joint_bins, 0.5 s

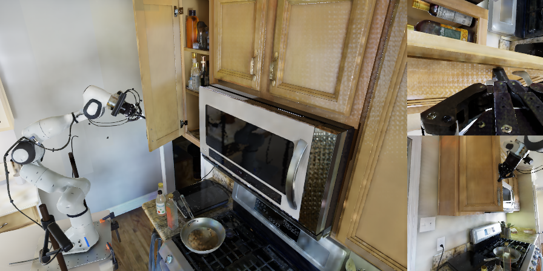R joints -20 -52 22 -123 4 131 -92, 439 87 718, 83 -21 -52, -55 -19 -81, 0. Camera 268 -1373 1243, 31 86 -41, 94 -35 -1

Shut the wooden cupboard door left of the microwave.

126 158 115 138 121 146 117 0
